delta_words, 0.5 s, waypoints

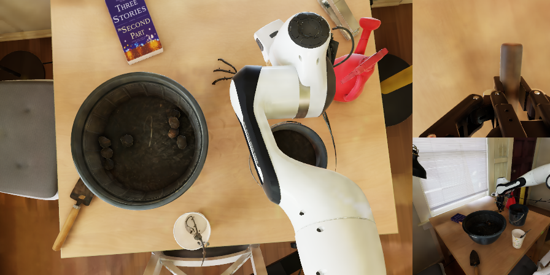R 136 905 216, -2 100 -2, -24 -2 -97, 21. Camera 947, -4 100 8, 100 4 0

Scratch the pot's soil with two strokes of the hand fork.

R right 1 down 20 away 6 tipaway 1 ccw 1 tipright 2 close 21
